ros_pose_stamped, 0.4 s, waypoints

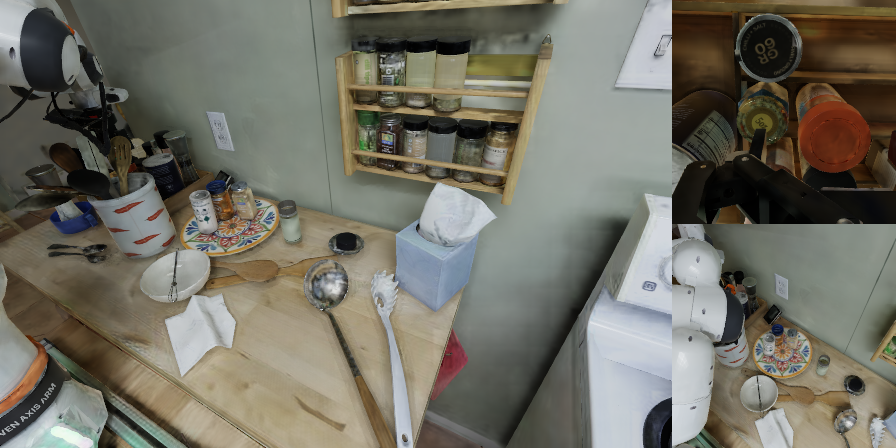R 506 508 139, -2 0 -100, -2 100 0, 88. Camera 32 -528 525, 68 43 -59, 48 -87 -8
pose: {position: {x: 0.5065, y: 0.5076, z: 0.1390}, orientation: {x: 0.011, y: -1.000, z: 0.002, w: 0.009}}
gripper: {position: 0.0878}

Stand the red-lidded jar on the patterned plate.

pose: {position: {x: 0.5122, y: 0.5148, z: 0.1139}, orientation: {x: 0.012, y: -1.000, z: -0.001, w: 0.001}}
